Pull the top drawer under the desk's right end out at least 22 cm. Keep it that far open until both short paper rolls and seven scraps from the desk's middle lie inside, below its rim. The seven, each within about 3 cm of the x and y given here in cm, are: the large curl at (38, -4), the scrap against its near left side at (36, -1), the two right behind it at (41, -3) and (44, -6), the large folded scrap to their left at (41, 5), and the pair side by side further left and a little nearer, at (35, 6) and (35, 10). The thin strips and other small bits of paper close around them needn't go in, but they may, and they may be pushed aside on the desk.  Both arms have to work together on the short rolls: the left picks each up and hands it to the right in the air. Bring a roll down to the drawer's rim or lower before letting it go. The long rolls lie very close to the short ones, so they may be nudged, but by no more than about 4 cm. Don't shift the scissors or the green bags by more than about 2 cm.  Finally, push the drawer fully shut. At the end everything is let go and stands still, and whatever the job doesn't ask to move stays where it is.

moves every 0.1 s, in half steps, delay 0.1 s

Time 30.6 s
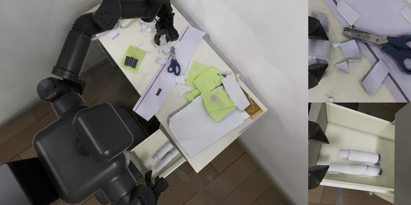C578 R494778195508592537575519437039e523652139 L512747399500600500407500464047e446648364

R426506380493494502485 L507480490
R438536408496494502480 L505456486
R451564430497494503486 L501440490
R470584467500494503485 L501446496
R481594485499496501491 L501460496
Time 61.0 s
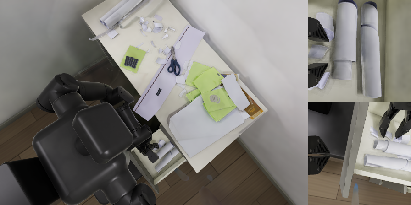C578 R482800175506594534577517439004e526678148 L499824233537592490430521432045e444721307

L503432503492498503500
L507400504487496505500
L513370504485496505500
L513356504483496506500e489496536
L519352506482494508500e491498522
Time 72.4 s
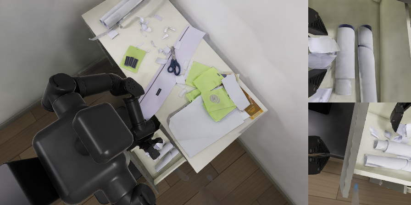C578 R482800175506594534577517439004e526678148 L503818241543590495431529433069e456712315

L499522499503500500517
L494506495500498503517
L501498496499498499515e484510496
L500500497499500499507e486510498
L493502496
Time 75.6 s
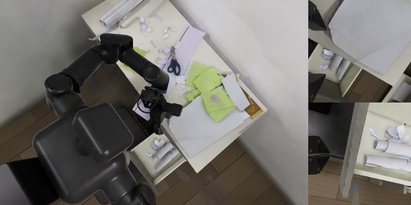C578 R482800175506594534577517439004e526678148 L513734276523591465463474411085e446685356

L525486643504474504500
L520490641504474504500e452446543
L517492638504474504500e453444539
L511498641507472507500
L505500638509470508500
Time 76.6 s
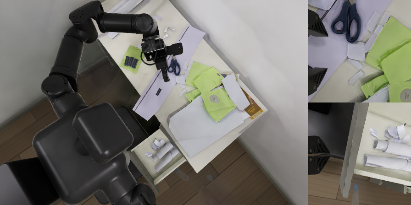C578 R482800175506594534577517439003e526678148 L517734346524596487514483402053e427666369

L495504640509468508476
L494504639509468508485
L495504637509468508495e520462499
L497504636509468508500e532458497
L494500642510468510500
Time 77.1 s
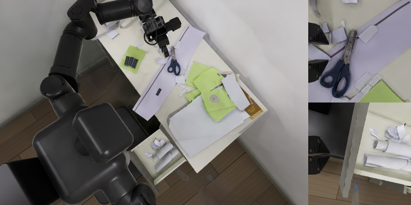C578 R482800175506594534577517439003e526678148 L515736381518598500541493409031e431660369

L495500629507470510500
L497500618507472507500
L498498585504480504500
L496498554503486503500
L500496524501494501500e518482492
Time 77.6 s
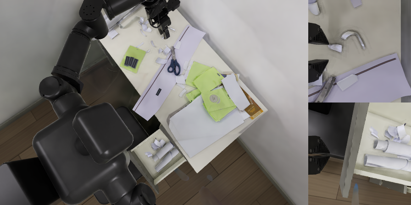C578 R482800175506594534577517439003e526678148 L514736406512599508558500419031e442655366

L499496510e504486498
L497496509
L502498504
L501498501
L501496501
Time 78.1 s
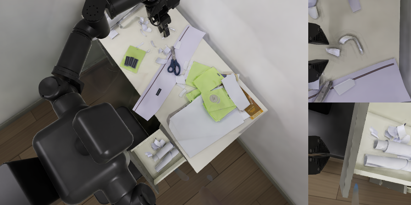C578 R482800175506594534577517439003e526678148 L514736406511599508559500419031e444653365

hold
hold
hold
hold
L503518503
L504536504
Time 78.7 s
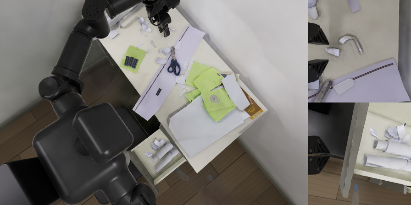C578 R482800175506594534577517439003e526678148 L515736407512599509559500419031e445654364

L503552500
L501556501
L501546501
L500538500
L499520501500498500479
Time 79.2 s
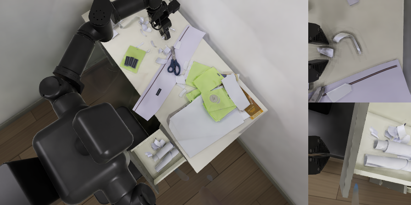C578 R482800175506594534577517439003e526678148 L516747408512599509559500419031e448657363

L497508497500500500479
L499502499500500500482
L500502497500500500492
L500502497
L500504497e506494497
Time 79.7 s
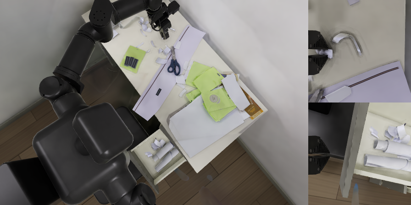C578 R482800175506594534577517439003e526678148 L516748408512599509559500419011e447658363

Le506494497
L496502502
hold
L500488497
L500476497
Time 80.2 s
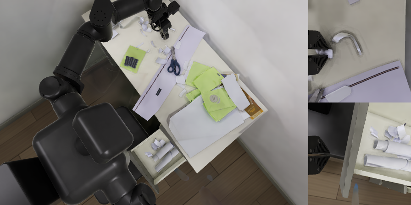C578 R482800175506594534577517439003e526678148 L515748408511599509559500419011e447656363

L500448497
L501426496
L506432497
L506452497
L503476500
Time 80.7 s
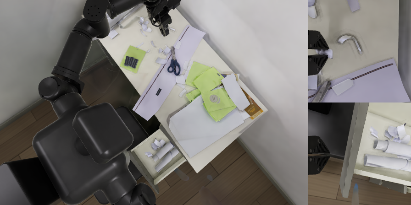C578 R482800175506594534577517439003e526678148 L515735406511599509559501419010e445652365

L504488501e504484498
L503496500
L499496504
hold
L503496500
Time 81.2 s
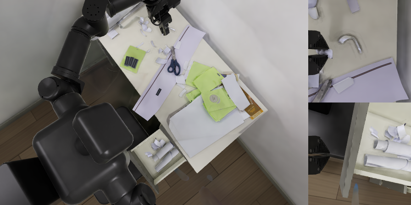C578 R482800175506594534577517439003e526678148 L515734407511599509559501419010e444650365

L503498500500500500504
hold
L500500500500500500490
hold
L501500484499504499504
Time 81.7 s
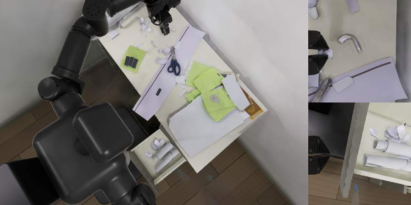C578 R482800175506594534577517439003e526678148 L515734406512599509559500419010e443650365

L502498466499508499500
L503498426496516496500
L506498394493524493500
L505502365491532492500
L507500351490536490500
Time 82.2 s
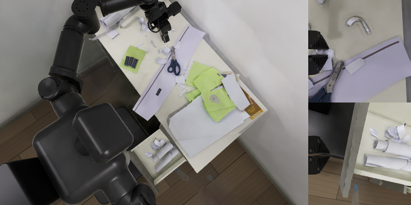C578 R482800175506594534577517439003e526678148 L516733387517598503546495411010e433651369

L504500346490536490500e462496509
L505498347491534492500e476494505
L501496349491536492500
L503496350491536492500
L503498350490534490500
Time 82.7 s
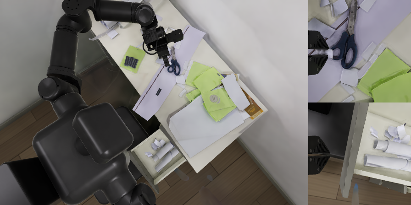C578 R482800175506594534577517439003e526678148 L517732349524596489516484403010e427652370

L503498347490534490500
L500500347491534492500
L500500347491536492500
L494502347491534492500
L491502347493532493500e549504485
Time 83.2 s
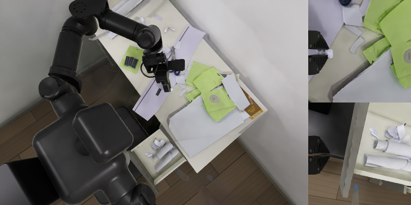C578 R482800175506594534577517439003e526678148 L518732311526593474485477404010e434655368

L486506348494530495500e556502481
L482510352497528494500
L473514355497526494500
L467518353497526497500
L463520354499524499500
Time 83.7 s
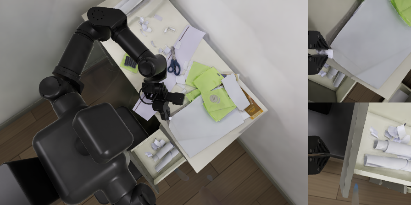C578 R482800175506594534577517439003e526678148 L514734273524591465461476411010e450658361

L460522354499522499500
L455542363501522499500
L453560372506522497500e575542425
L454594400508520494500e557558427
L458620428510518493500
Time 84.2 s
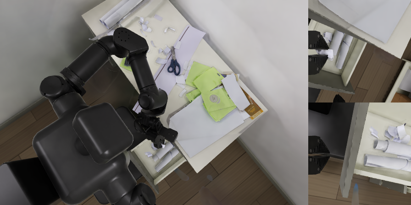C578 R482800175506594534577517439003e526678148 L506746240522591464444482419010e467669345

L457642458513514495500
L461646472514514494500
L461648480515512492500
L460648479514512494500e477604443
L463638484514510497500e463604449
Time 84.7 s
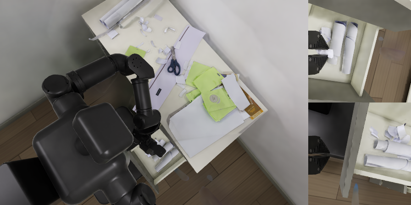C578 R482800175506594534577517439003e526678148 L499782233528592473433499426010e470687331

L464626486511506500500
L470614488508506500500
L472612498507504501500e456568459
L472608501507502501500e446570461
L470604500506500503500
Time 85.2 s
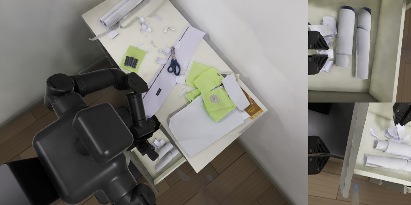C578 R482800175506594534577517439003e526678148 L493811233529594480429507430010e461706320

L477578498506500503500
L484552499e464536472
L491522495500500503521
L494508497499500501521
L500500497500500500517
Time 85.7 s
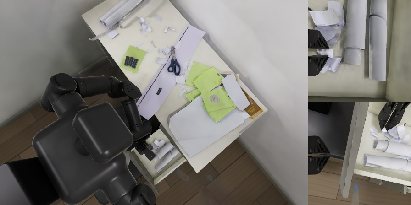C578 R482800175506594534577517439003e526678148 L490823233528594482429508431024e453714314

L497500497500500500507e487508499
L497500497e487508499
L494500495
hold
hold
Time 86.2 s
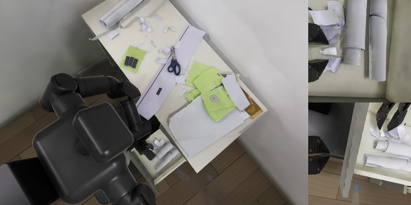C578 R482800175506594534577517439003e526678148 L490823233528594482429508430030e452715314

hold
hold
hold
hold
hold
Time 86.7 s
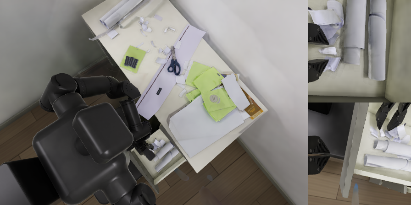C578 R482800175506594534577517439003e526678148 L490823232528594482429508430030e452715315

L503486500499498501500
L506472500
L517434499496498499500
L523402499493498499500e493492540
L531374499490496499500e490490543
L532360495486492501500
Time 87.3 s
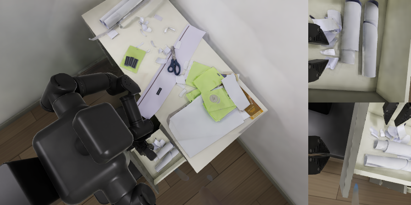C578 R482800175506594534577517439003e526678148 L492805232526594479430503429030e452712321

L535356500486492503500
L540358513487490505500
L543358518487488505500
L540360521487488505500
L541360524486486506500
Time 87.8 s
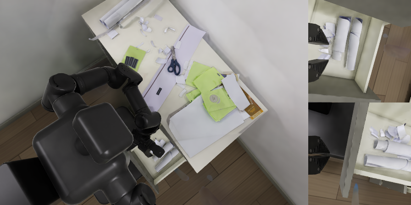C578 R482800175506594534577517439003e526678148 L498769234521593469437489423030e455706330

L542362528486486506500
L546374553489484503500
L548386575492482503500
L548416604494480503500e486424583
L549442624496478502500e468426585
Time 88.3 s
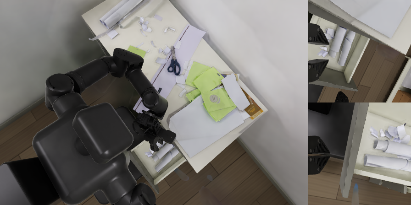C578 R482800175506594534577517439003e526678148 L506739248519590461450475417030e455693343

L544464638501478501500
L539474637501480501500
L532482639501482501500
L527484645503482503500
L518488642504484504500e451446544
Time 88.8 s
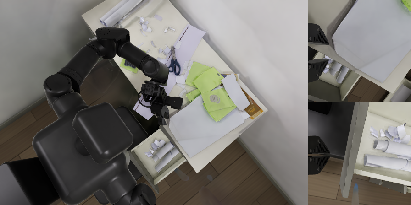C578 R482800175506594534577517439003e526678148 L514734283522591465465474410030e443680359

L512490640504484504500e455442540
L503494639509486505500
L495496635509486505500
L491496633507488507500
L487498635509488508500e468450520
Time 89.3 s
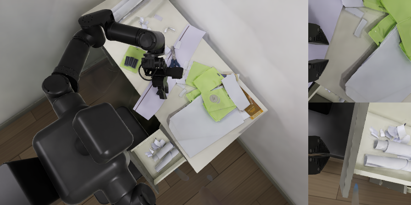C578 R482800175506594534577517439003e526678148 L513733318520594473476478406030e433670367

L485500634510490507500e470444518
L480500637512490508500
L475502630509490508513
L479500628507490507513
L479500625507490507510e482454508
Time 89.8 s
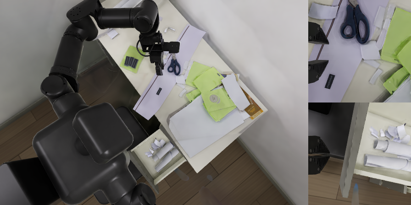C578 R482800175506594534577517439003e526678148 L507734352515597481486484402039e427661370

L475502627510492510500e486444506
L473504633512492511500
L474504631510492510500
L472504630510490510500
L471504631510490510500
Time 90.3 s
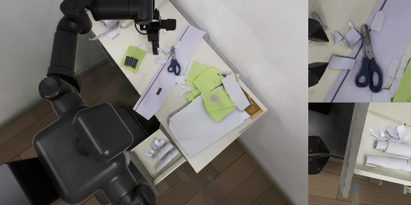C578 R482800175506594534577517439003e526678148 L501735385508599490494491401042e426653370

L474504631510492510500
L471506634510490510500
L474504623509490508500
L473504614510490507500
L482502581509494505500
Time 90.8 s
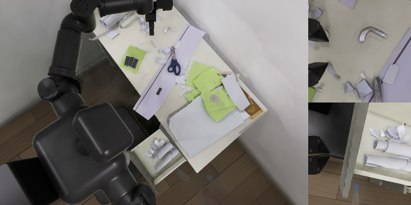C578 R482800175506594534577517439003e526678148 L495736416502600498500498400042e433650369

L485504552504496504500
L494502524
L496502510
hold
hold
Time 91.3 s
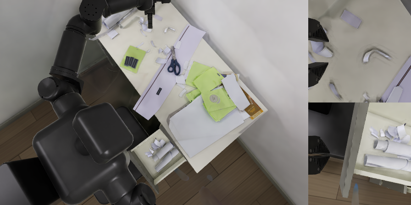C578 R482800175506594534577517439003e526678148 L494737422501600500502500400042e438652367

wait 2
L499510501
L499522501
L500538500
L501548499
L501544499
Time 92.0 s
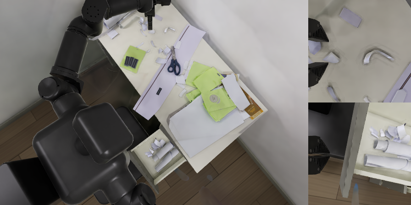C578 R482800175506594534577517439003e526678148 L493743422500600500502500400042e439655367

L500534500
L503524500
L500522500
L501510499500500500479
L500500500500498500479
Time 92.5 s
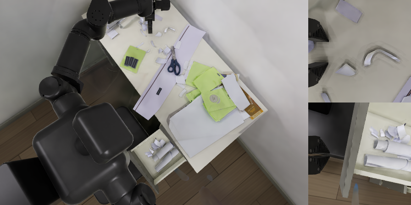C578 R482800175506594534577517439003e526678148 L493750422500600500502500400038e441659366

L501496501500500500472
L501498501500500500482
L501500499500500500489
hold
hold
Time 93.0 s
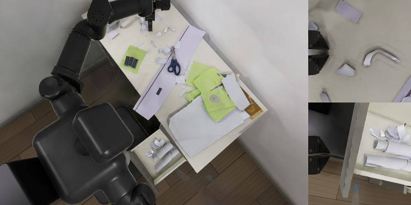C578 R482800175506594534577517439003e526678148 L493749422500600500502500400010e441658366

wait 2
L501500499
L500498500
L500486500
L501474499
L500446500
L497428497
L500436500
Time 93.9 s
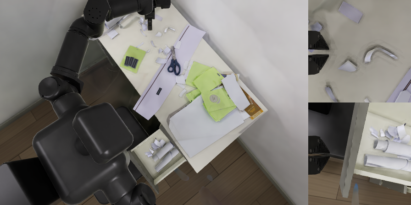C578 R482800175506594534577517439003e526678148 L493741421500600499503499400009e439655367

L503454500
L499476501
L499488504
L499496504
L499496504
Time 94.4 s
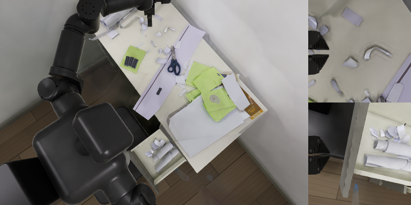C578 R482800175506594534577517439003e526678148 L493735421500600500502500400009e437650368

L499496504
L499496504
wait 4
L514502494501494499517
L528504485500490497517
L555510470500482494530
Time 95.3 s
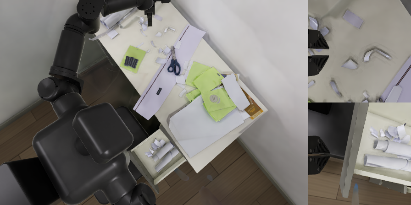C578 R482800175506594534577517439003e526678148 L495735420501600500506500400021e439651367

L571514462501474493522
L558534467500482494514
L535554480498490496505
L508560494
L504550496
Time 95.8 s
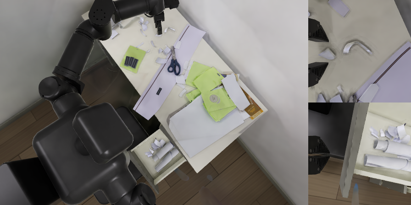C578 R482800175506594534577517439003e526678148 L506743414505600502520501402042e448656363

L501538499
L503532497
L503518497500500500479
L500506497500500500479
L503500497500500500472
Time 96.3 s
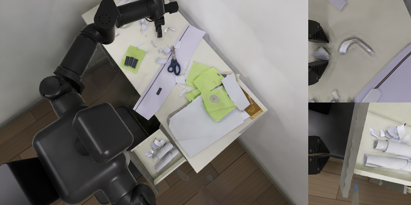C578 R482800175506594534577517439003e526678148 L507749414505600502520501402027e450660362

L501500499500500500482
L501500499500500500484
L501500499500500500485
L501500499500500500485
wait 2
L501486499
L501474499
L500448497
